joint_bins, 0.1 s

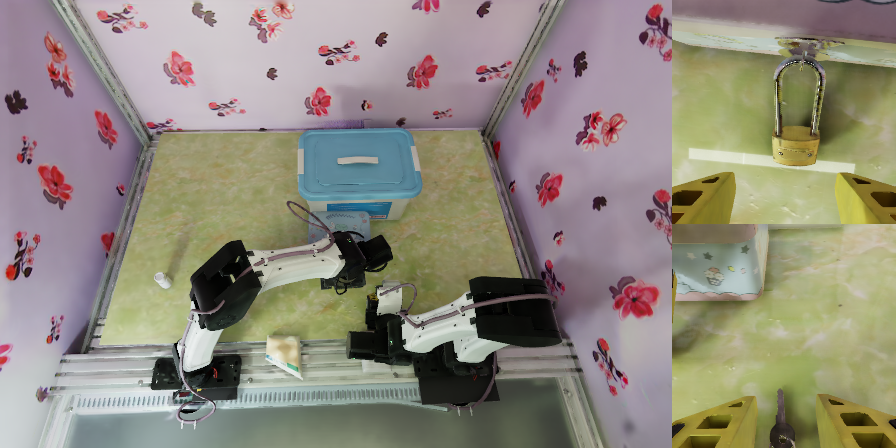R joints 85 83 21 -21 60 83, 161 -145 34, 86 -1 -51, -1 -100 1, 28. L joints -65 117 88 -56 -15 -68, 209 -40 49, 27 5 -96, 7 -100 -3, 49. Camera -149 1 935, 51 -4 -86, -5 -100 2

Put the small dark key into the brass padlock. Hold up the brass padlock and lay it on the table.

131 131 125 133 129 129 75 129 130 127 133 128 129 134
